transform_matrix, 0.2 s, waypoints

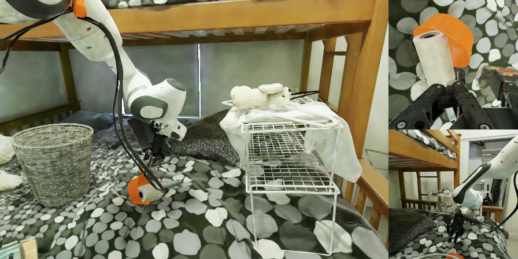R 500 335 169, -17 44 -88, 2 90 44, 37. Camera 193 -470 560, 52 80 -30, 83 -55 -4
matrix: -0.985 0.022 -0.173 0.500 -0.056 0.898 0.435 0.335 0.165 0.438 -0.884 0.169; gripper: 0.037

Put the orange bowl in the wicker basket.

matrix: -0.972 0.016 -0.235 0.498 -0.098 0.879 0.466 0.342 0.214 0.476 -0.853 0.152; gripper: 0.038
